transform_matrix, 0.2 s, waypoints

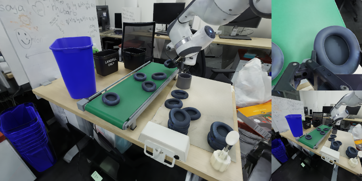R 794 -198 136, 71 -16 -69, 12 -93 35, 76. Camera 180 481 465, 72 -45 -53, -53 -85 0
matrix: 0.694 0.125 0.710 0.794 0.333 -0.929 -0.162 -0.198 0.639 0.348 -0.686 0.136; gripper: 0.076

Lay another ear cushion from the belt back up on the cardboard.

matrix: 0.472 0.462 0.751 0.767 0.770 -0.631 -0.096 -0.226 0.430 0.623 -0.653 0.149; gripper: 0.055
